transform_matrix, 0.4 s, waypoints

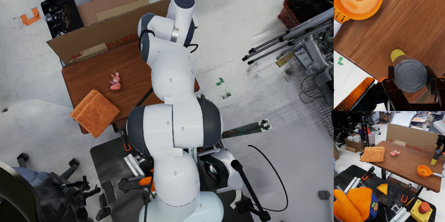R 641 -191 110, 6 11 -99, 72 68 12, 43. Camera 186 -17 1154, 16 -6 -99, -33 -94 0
matrix: -0.692 0.720 0.060 0.641 0.721 0.685 0.107 -0.191 0.036 0.117 -0.992 0.110; gripper: 0.043

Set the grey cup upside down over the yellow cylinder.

matrix: -0.690 0.721 0.064 0.643 0.723 0.683 0.099 -0.192 0.028 0.115 -0.993 0.094; gripper: 0.003
